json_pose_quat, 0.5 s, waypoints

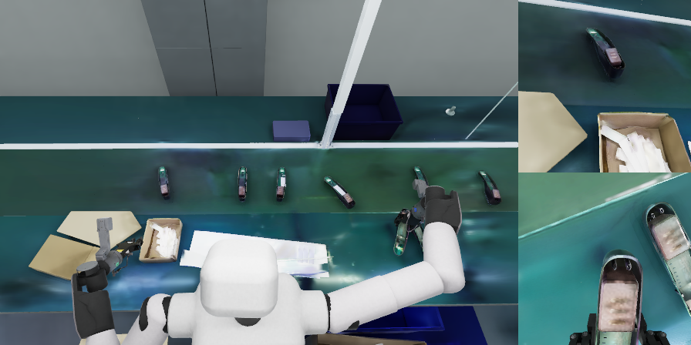R 367 -632 123, 4 -1 -100, -34 -94 0, 39. L 319 448 115, 70 -16 -69, -4 -98 20, 26. Camera -120 -10 1258, 55 -2 -83, -2 -100 2
{"right": {"position": [0.367, -0.632, 0.123], "rotation": [0.003, 0.984, -0.175, 0.023], "gripper": 0.039}, "left": {"position": [0.319, 0.448, 0.115], "rotation": [0.097, 0.920, 0.021, 0.379], "gripper": 0.026}}

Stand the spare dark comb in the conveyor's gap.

{"right": {"position": [0.430, -0.631, 0.141], "rotation": [0.049, 0.991, -0.082, 0.093], "gripper": 0.000}}
